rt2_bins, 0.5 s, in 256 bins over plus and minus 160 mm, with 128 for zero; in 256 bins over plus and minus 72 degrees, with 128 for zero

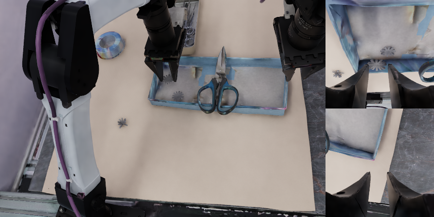R 335 -57 129, 27 15 -95, 27 -96 -7, 28. L 354 227 60, -3 1 -100, 1 -100 -1, 28. Camera -82 -29 703, 45 32 -84, 24 -94 -23

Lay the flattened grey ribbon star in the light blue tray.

0 128 128 128 128 128 128 172 129 129 112 128 128 128 178
